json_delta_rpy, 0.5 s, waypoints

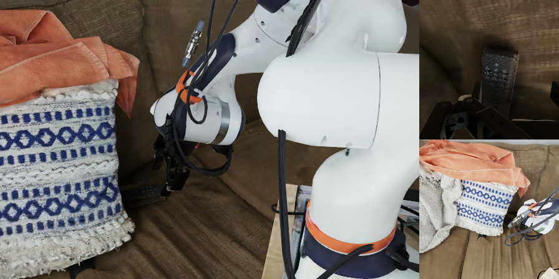R 475 424 204, -7 40 -91, -83 -54 -17, 81. Camera -668 27 1193, 79 19 -58, 24 -97 0

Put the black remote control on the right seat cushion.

{"arm": {"position": {"x": 12.0, "y": 5.2, "z": -10.5}, "rotation": {"roll": 5.4, "pitch": 4.1, "yaw": 1.0}, "grip": 0.93}}
